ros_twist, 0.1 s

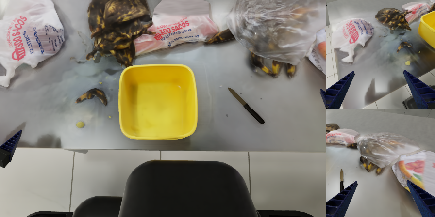R 346 -421 171, 77 30 -57, 37 -93 0, 103. L 246 410 164, 75 -32 -58, -41 -91 -3, 103. Camera 137 -9 861, 21 3 -98, 1 -100 -3

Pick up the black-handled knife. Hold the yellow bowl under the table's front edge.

right_twist: {linear: {x: -0.012, y: 0.025, z: -0.016}, angular: {x: 0.01, y: 0.07, z: 0.07}}
right_gripper: {position: 0.103}
left_twist: {linear: {x: 0.006, y: -0.044, z: -0.001}, angular: {x: 0.00, y: 0.17, z: 0.10}}
left_gripper: {position: 0.103}
